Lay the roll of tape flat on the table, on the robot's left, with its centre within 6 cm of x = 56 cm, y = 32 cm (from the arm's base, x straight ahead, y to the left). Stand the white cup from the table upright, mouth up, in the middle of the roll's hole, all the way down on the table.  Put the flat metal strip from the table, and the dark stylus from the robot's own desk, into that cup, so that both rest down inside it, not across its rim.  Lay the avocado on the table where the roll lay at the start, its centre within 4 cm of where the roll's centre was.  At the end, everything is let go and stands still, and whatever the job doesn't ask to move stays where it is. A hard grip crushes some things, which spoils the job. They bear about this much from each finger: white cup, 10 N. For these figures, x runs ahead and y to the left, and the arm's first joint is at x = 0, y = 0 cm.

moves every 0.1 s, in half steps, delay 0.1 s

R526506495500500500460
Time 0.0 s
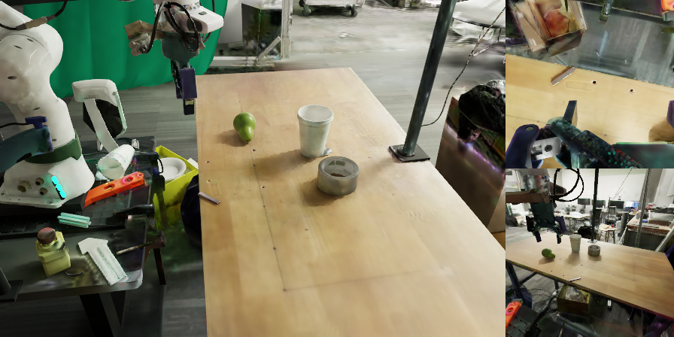C536 R462609453499600493467506594085e348507454

R551512489500500500460
R579516483503502499460
R599520477502502501469
R608522473503502502478
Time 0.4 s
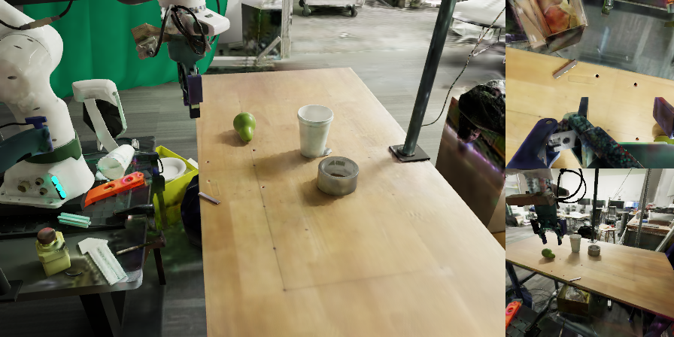C536 R468611452501600494468506595054e355505454

R613522473502500504488
R615524474
R615522477
R616522480504500500500
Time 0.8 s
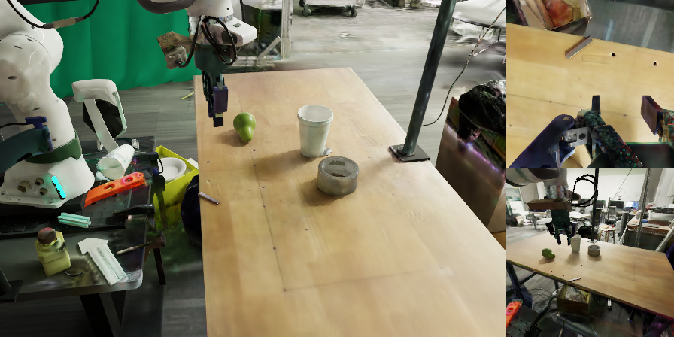C536 R482614448500600493469506595042e371502455

R616522480
R614522479
R614522479506500501500
R614522479
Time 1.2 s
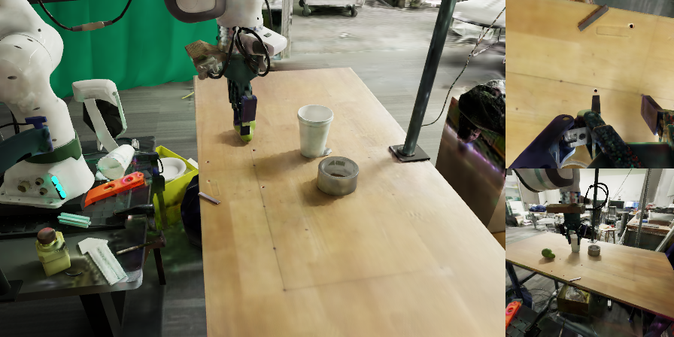C536 R495617446500600495470505595042e386501455

R616522480
R617524478
R616524480504498500500
R615524477
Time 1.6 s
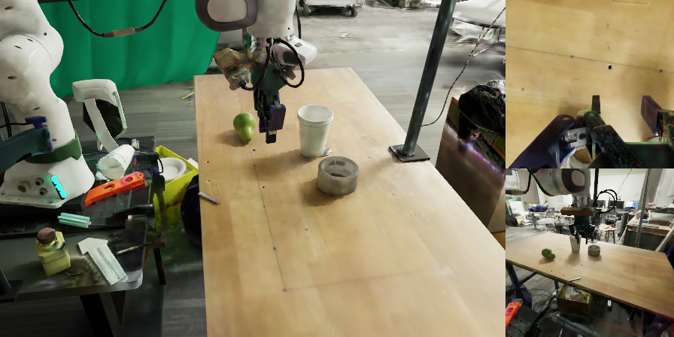C536 R511621443500600496470503595042e402505456

R615524477504500500500
R615522474
R612522475
R605520475505500503500
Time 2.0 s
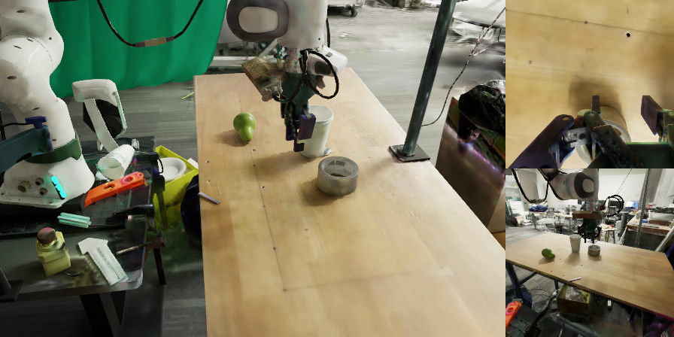C536 R526624440501600497471503596042e415510457

R591518478505500503500
R577514482505498503500
R554508489505498503500
R545504492505498503500
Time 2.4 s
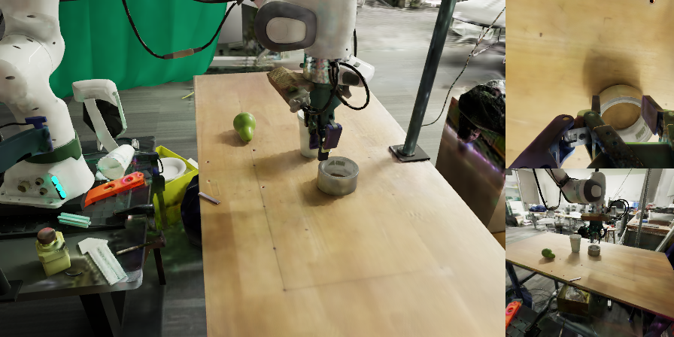C536 R536627437501600497471503596042e425515457

R538502495505498503500
R535500496505498503500
R533502497505498503500
R530502497505498503500
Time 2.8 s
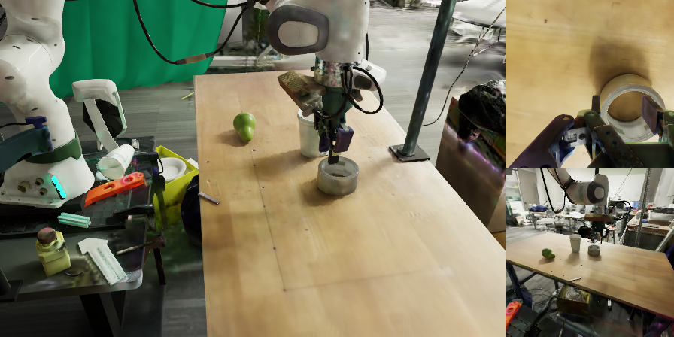C536 R541628436502600498472503596042e429519456

R528502496505498503500
R525502497505498503500
R525502497505498503500
R520500498505498503500
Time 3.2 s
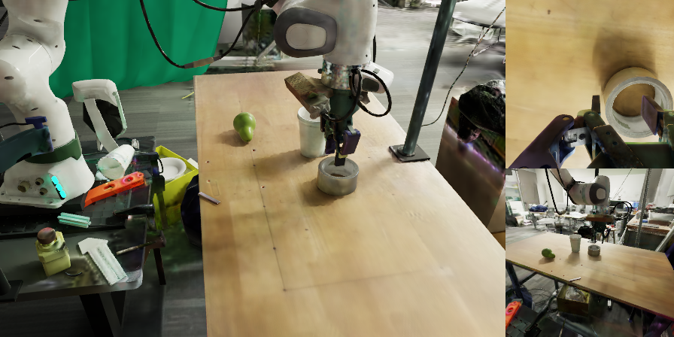C536 R544629435501600498472503596042e432521456

R514498499505498503500
R511498502505498503500
R505496503505498503500
R505496503505498503500
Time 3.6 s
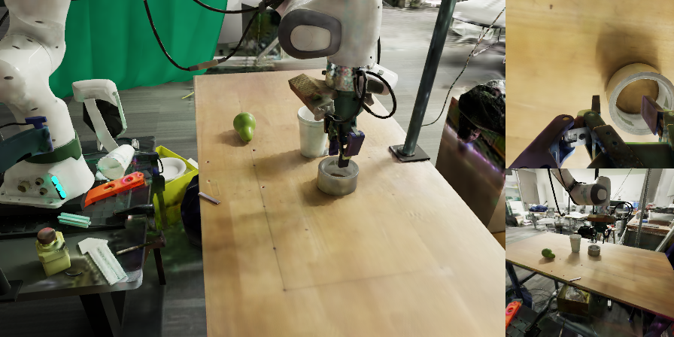C536 R546629435501600498472502596042e433522456

R503496502
R504498500
hold
hold
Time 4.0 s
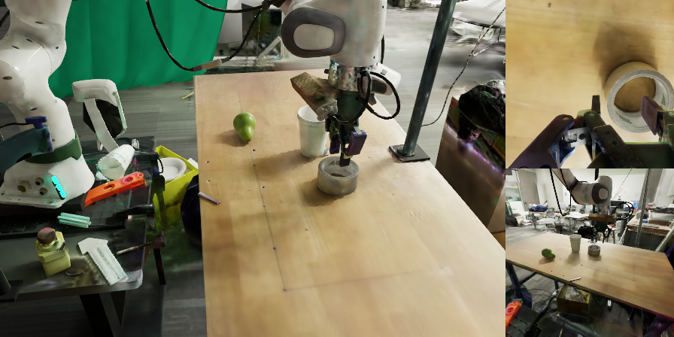C536 R546628435500600500471500596042e434523455

hold
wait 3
R511520502
R523540505
R534562507
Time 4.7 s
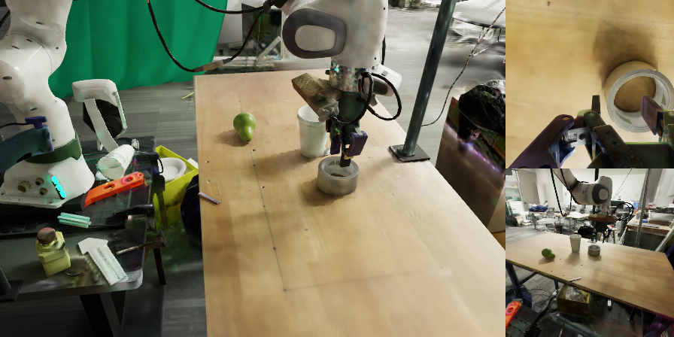C536 R547629436500600500471500596042e435524455

R542578505
R538586500
R533588497
R526572495
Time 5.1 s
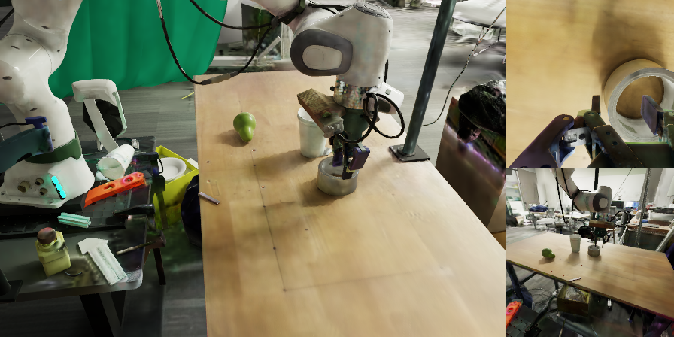C536 R550642437497600501471499596042e441530455

R521552496
R518528497
R515510498
R515500498499500494460
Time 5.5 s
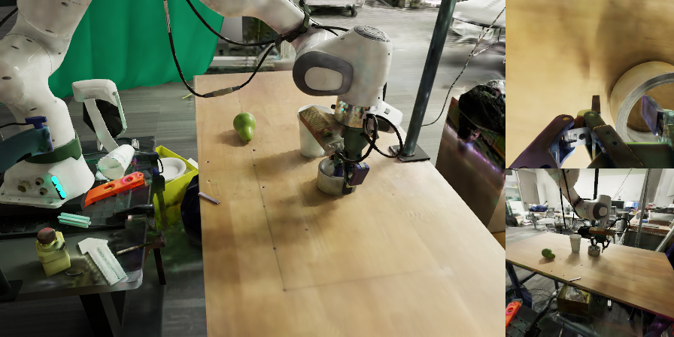C536 R550648437497600500471499596042e444534455

R513498498499500494460
R511500497499500494460
R508502498500500496470
R508502498500500496479
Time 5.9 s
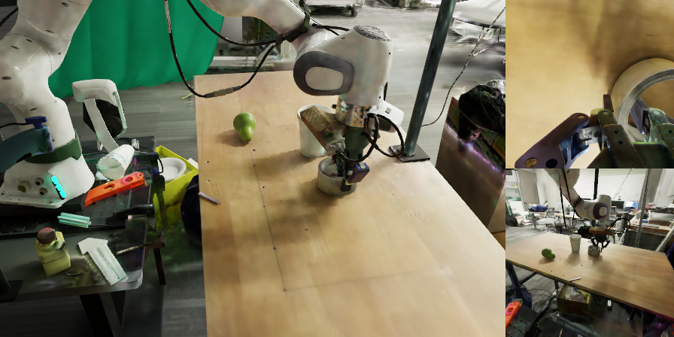C536 R551648437498600500471499596012e444534455

R506504499499500497488
R503480499499500497489
R503456499499500497489
R500420500500500500489
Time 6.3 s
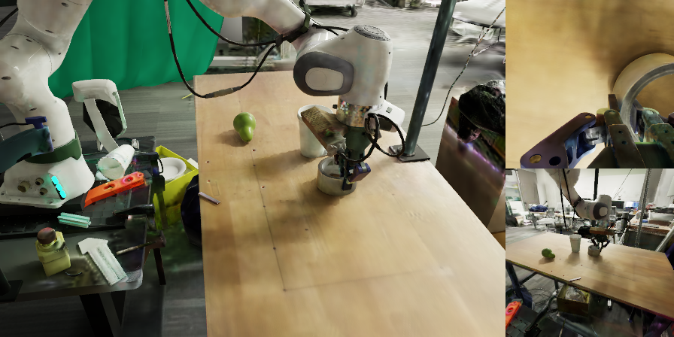C536 R552648437500600500471500596011e444534455

R496388500
R486402501
R479430499
R475464499499500506490
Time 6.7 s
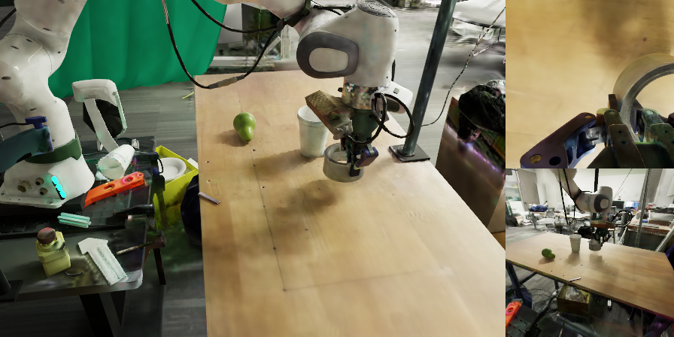C536 R555637437502600501471500596011e442531455

R476484497499500506490
R475492499498500508490
R475492499498500508490
R479490496497500505490
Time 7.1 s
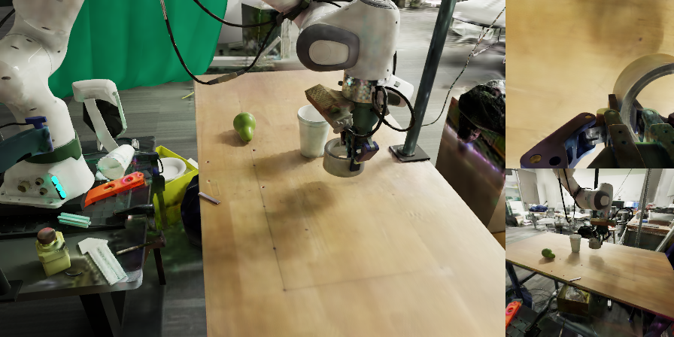C536 R554635437502600501471499596011e441530455

R486488496
R489490495
R491494499
R493498500
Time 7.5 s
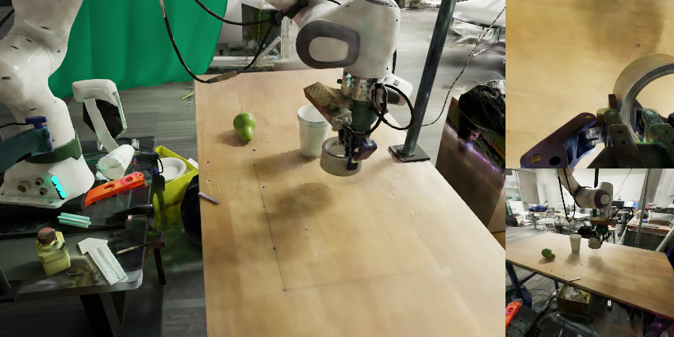C536 R553633436500600501470499596011e440529455

R496500502
hold
hold
hold
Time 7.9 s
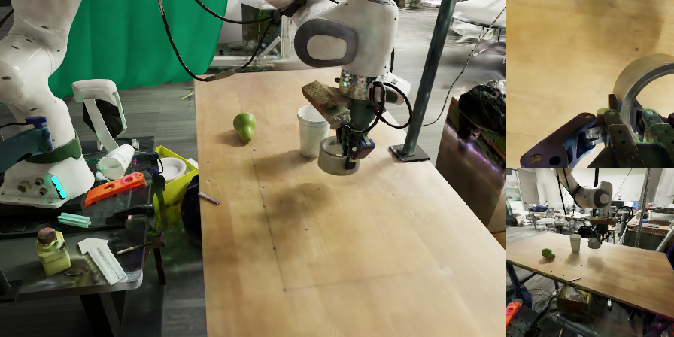C536 R552633437500600500470500595011e439528455

hold
hold
hold
hold
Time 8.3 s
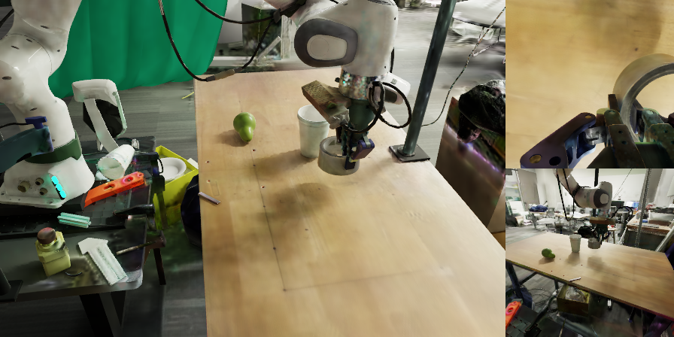C536 R552633437499600500471500596011e439528455

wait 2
R491474506500502500490
R479446515
R459408531500506500490
R439380545502508501490
R425378557501508503490
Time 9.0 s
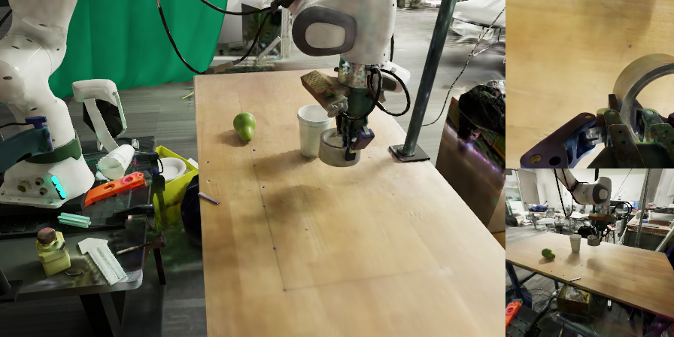C536 R551626439501600499473501596011e436525456

R418386565502506504490
R421412567502506504490
R427436568502506504490
R435460571501506503490
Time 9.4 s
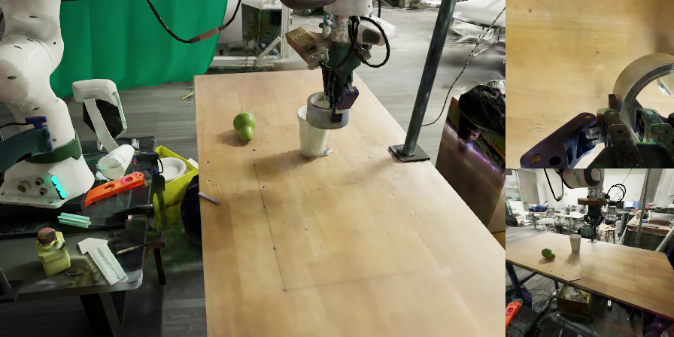C536 R542608448501600500476500597011e424515459

R439474575501504503490
R443488580501504503490
R446494584501504503490
R453504584501506503490
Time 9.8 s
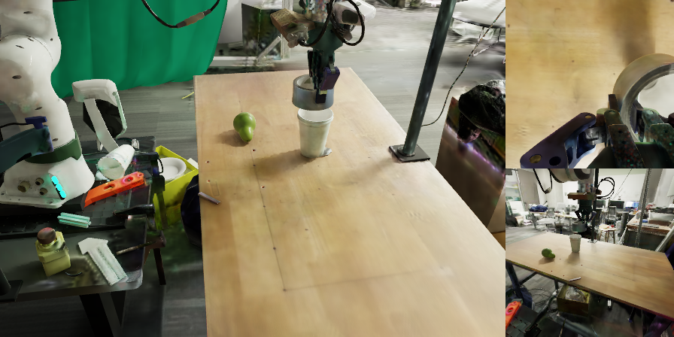C536 R535604460501600500479500598011e417510461

R457512584
R465520584500504500490
R470526583501504498490
R474532580499506497490
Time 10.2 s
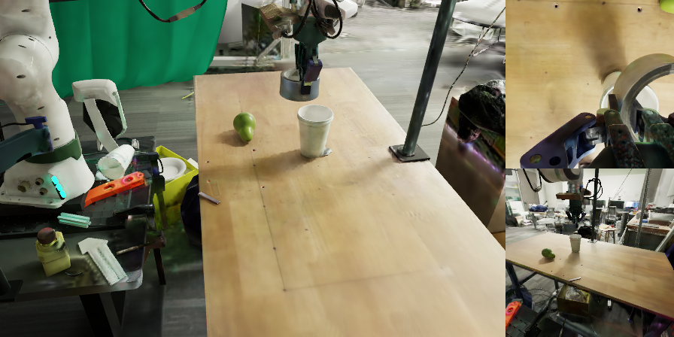C536 R528606473498600500482500598011e413509463

R477534580499506497490
R479536579499506497490
R479536579
R481536580502504497490
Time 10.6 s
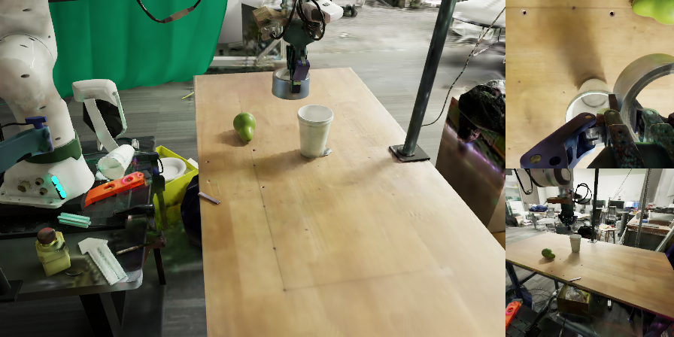C536 R524611485498600499485500599011e412508465

R483536581502504497490
R483536581502506497490
R486538580501506498490
R487540581499506497490
